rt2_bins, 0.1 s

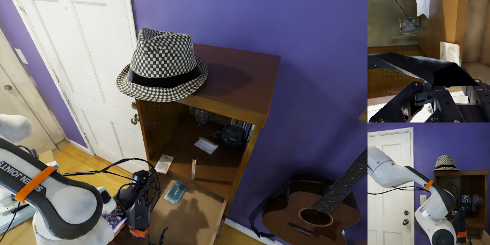R 400 -468 -343, 89 37 -25, -23 -9 -97, 29. Camera 255 -813 202, 50 59 -64, 76 -65 1

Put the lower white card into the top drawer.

0 133 131 122 128 128 128 170
